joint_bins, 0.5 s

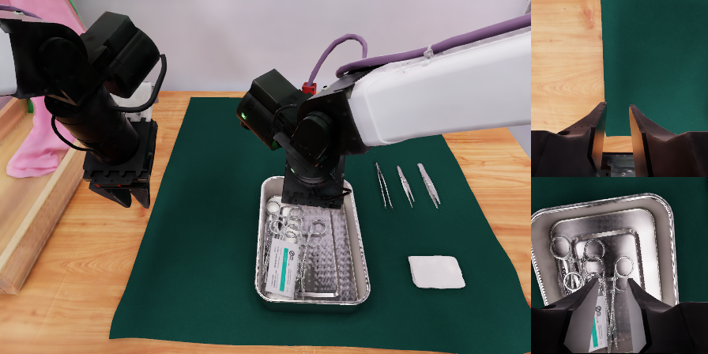R joints 48 102 68 -35 32 51, 298 -71 78, 59 -13 -80, -17 -98 3, 31. L joints -27 83 62 -49 -10 -25, 265 188 120, 36 0 -93, 0 -100 -1, 25. Camera -69 -10 494, 71 2 -70, 2 -100 -1

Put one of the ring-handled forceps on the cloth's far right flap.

128 133 122 138 128 128 91 128 128 128 128 128 128 78
